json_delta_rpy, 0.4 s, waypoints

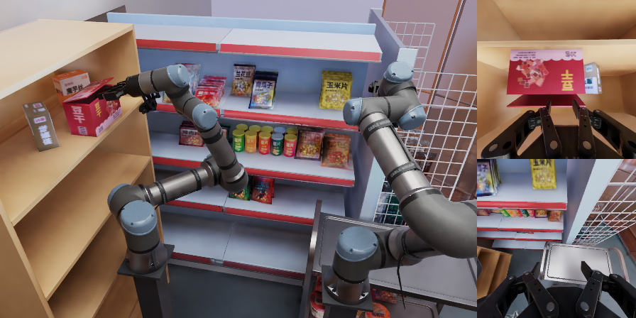R 373 -415 658, 49 1 -87, 2 -100 -1, 87. L 257 549 779, 1 96 -28, -100 1 0, 51. Camera -843 -132 1272, 83 14 -54, 17 -99 0

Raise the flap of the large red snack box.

{"left": {"position": {"x": -25.0, "y": 0.8, "z": -4.5}, "rotation": {"roll": 0.8, "pitch": 0.1, "yaw": 0.0}, "grip": 0.57}}
